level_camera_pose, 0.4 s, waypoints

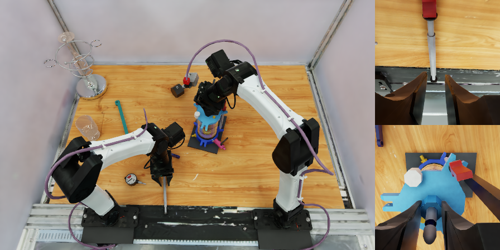R 60 765 508, -49 86 15, 29 0 96, 26. L -102 902 286, 5 99 -12, 100 -3 9, 21. Camera 962, -2 86 50, 100 2 0
R515691377451586515529500596026 L475725321505599488600497509021

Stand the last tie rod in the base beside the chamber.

R515692377452587514529501596000 L473726320501599486600500508021
